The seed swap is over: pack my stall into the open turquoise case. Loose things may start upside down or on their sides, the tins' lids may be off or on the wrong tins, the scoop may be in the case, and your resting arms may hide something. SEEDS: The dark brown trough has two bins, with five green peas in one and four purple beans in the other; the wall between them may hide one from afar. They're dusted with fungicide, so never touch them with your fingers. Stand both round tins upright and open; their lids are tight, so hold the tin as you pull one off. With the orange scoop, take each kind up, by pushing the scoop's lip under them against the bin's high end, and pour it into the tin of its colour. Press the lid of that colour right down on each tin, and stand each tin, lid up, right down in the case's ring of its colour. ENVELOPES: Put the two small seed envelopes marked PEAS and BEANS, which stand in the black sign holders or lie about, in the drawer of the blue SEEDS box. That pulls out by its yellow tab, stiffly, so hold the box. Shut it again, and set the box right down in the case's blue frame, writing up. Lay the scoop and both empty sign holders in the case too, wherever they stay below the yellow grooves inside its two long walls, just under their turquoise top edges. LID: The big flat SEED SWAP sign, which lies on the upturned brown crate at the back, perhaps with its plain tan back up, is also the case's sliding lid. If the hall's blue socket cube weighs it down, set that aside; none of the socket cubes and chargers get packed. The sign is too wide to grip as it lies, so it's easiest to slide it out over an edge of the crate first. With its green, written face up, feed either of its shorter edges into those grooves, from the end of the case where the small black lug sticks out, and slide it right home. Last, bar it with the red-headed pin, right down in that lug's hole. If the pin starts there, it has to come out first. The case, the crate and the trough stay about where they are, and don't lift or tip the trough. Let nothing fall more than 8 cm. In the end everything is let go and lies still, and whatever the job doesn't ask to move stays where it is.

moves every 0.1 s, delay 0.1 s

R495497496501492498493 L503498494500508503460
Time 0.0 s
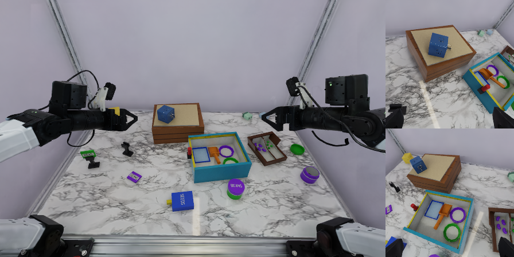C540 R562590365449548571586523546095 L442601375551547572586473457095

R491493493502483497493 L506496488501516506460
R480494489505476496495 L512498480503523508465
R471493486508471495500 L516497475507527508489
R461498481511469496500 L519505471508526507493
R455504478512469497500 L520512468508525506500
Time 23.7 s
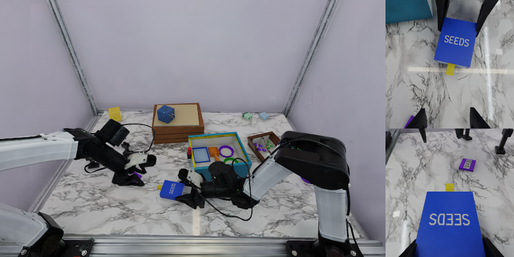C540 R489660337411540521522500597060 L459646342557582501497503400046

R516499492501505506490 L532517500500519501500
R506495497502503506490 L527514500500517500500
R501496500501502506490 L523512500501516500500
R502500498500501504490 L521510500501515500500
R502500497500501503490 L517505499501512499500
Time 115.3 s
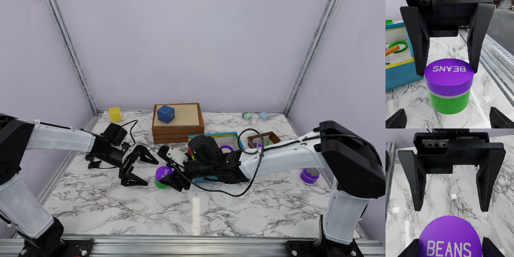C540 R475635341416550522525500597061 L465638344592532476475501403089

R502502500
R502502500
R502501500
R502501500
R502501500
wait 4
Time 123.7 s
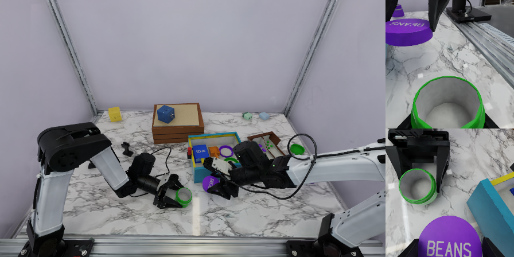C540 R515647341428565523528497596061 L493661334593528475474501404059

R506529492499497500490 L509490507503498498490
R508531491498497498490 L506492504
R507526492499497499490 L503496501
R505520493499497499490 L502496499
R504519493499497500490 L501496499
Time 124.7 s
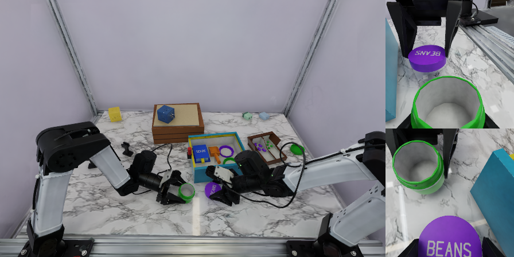C540 R517656339429566523528497596061 L495658336594527478476504403059

R504514492499497499490
R504512492499497499490
R504512492499497499490
R504512493498497499490
R504511493498497499490
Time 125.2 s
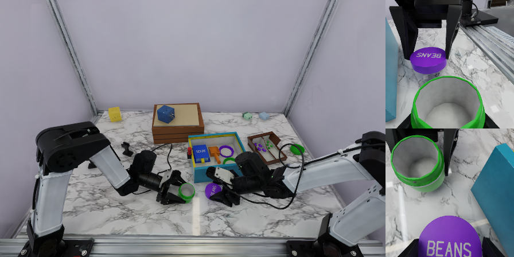C540 R518659338429567522527497596061 L495658336594527478476504403059

R501506495
R500501498
hold
hold
hold
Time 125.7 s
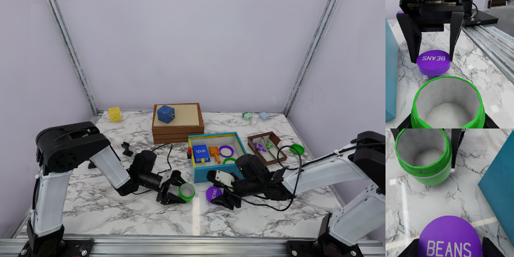C540 R518660337428567520525498597061 L495658336594527478476504403059

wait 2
R501506500499501498490 L500506500499501501490
R501511501498501497490 L500511500498501502490
R501516501497501495490 L501516500497501503490
R500518502496501495490 L501521500496501504490
R498510503498501497490 L501521500496501504490
R496502504 L500518499496501503490
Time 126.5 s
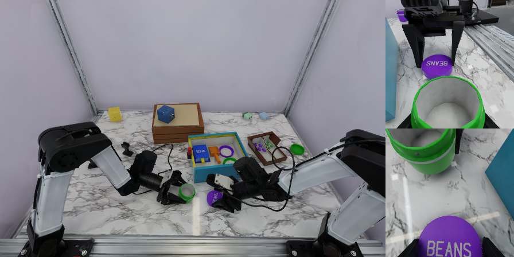C540 R519665337431570517524501597061 L496660336593528478476503403059

R497500504 L499513499497501502490
R498500504 L500511499498501502490
R498500504500501499520 L500510499498501502519
R498500504500501499520 L500510499498501502519
R498500504500501499516 L500509499498501502516
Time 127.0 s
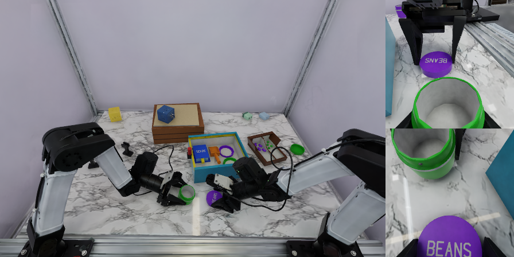C540 R519666337431571516524501597079 L496662337593529477476501403076

R497497504 L499507498
R498496504 L499505498
R500498502 L499502499
R503494500501501500500 L498493498500500500500
R503487498502501502500 L497484498501500499500
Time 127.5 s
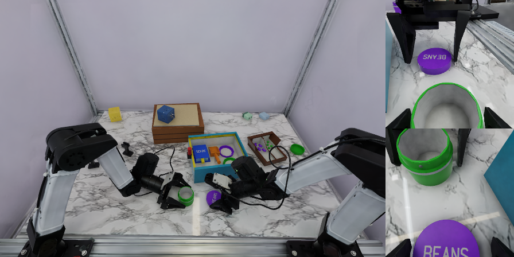C540 R519666337432571517525501597079 L495664336592530476475499403076

R506483497501501501500 L498468499502499497500
R508480495500502501500 L499453500504499496500
R512485493498502499500 L499445501505499495500
R513478492495507495500 L497461499503499497500
R515470493492512491500 L496482498
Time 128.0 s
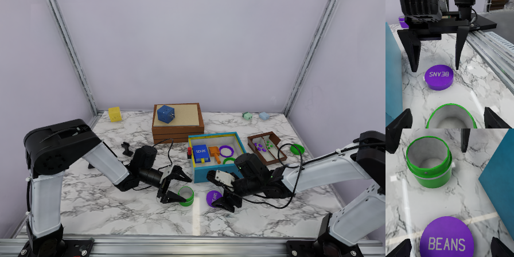C540 R521660337432571519526500596079 L496649337594526478475507403076

R513464495491514491500 L495498498
R508459499492515493500 L496502498
R510465500491516493500 L496500499
R511471501491516492500 L497499499
R510469508491519493500 L497499499
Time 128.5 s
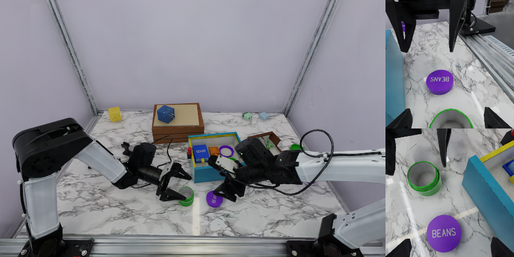C540 R522642340441577526544503590079 L496649336594527477475505403076

R509466513492521495500 L497498499
R509476510493517496500 L498497500
R510484514492518495465 L499496501
R512492518490520493465 L500497501
R511495526489523492477
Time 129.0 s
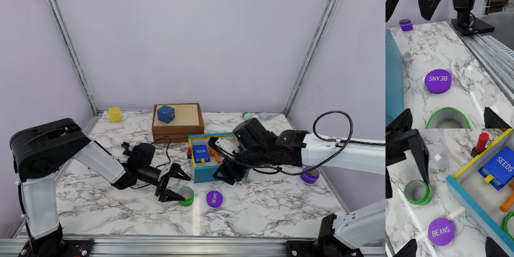C540 R522631346450581531561507579045 L495648336594527477475505403076

R511496531489526493500
R513504530489526493500
R515510529489526492500
R514516528489526492500
R513518528489526492500
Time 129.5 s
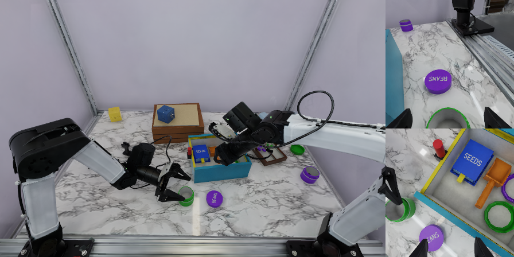C540 R524630358464587534579509560045 L495648336594527477475505403076

R512521526489526492500
R512522524490525493500
R511517516492519494500
R510516511493518494500
R509514508494517495500
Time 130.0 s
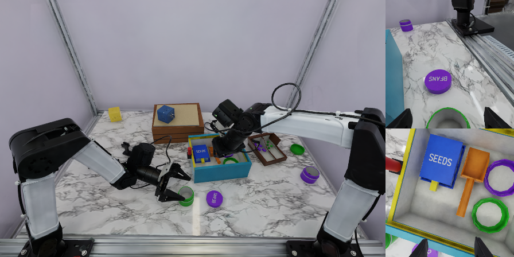C540 R526638367480593530593508536045 L495648336594527477475505403076

R507513509494516495500
R508513507495514495500
R507512505495512496500
R507510504496511496500
R506509503496511496500
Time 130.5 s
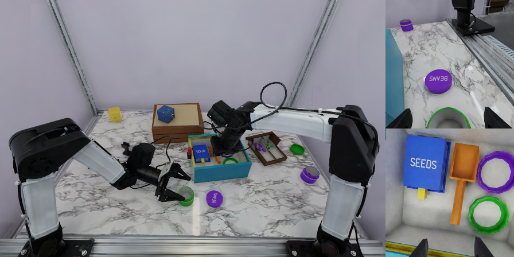C540 R526641370487595527597506525045 L495649336594527478476505403076

R505510504497511496500
R505511504497511496500
R506509502497509496500
R506506501498507496500
R506503500499505497500
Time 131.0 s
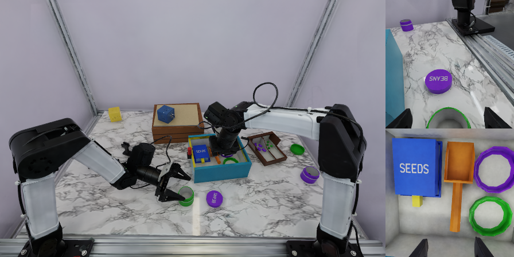C540 R525644371491596525599505516045 L495649336594527478476505403076

R506502500499504497500
R506503499499503497500
R506503499499503497500
R505503499500502498500
R504503500
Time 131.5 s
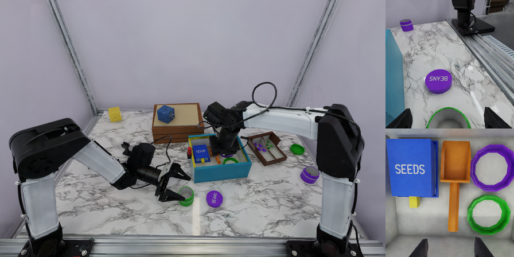C540 R526644371493597525599503514045 L495649336594527478476505403076

R502502500
R502502499
R501502499
R501502499
R501502499
R501502499
R501502499
R501502499
hold
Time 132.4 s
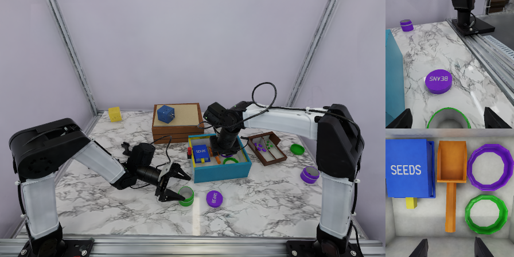C540 R527644371494597525599503513045 L495648336594527478476505403076

hold
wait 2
R497508505500501501500
R496516508
R496521510501502501500
R496524510
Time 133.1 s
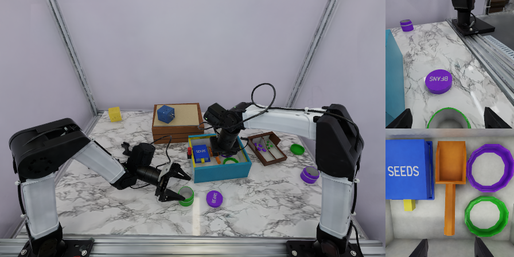C540 R527648373494597525599503512045 L495648336594527478476505403076

R496521508
R496515507
R497513506
R498512504500501500500
R498513504
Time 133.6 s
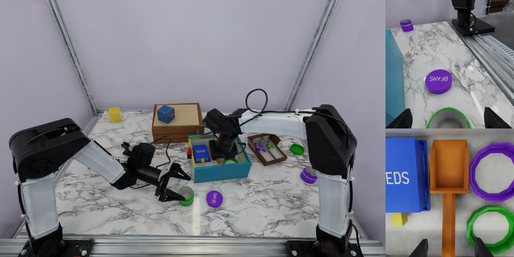C540 R527653374494596526599503512045 L495648336594527478476505403076

R498514503
R499512503
R499509502
R499506502
R499504502
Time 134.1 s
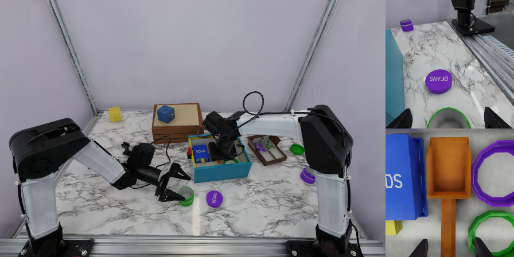C540 R527655375494596526599503512045 L495648336594527478476505403076

R499505501
R500505501
R500504501
R500503500
hold
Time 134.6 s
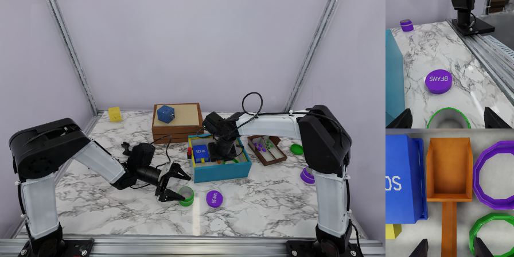C540 R527657375495597525599502511045 L495648336594527478476505403076

hold
hold
R500499500499500500461
R500499500499500500461
R500499500499500500477
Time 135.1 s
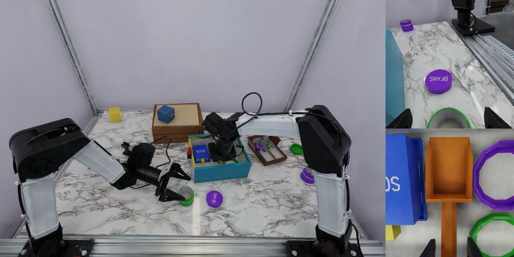C540 R526657375495597525599503511013 L495648336594527478476505403076

R500499500500500500494
R500499500500500500494
R500499500500500500494
R502495498499500499490
R504492496497500498490
R504481496498500498490
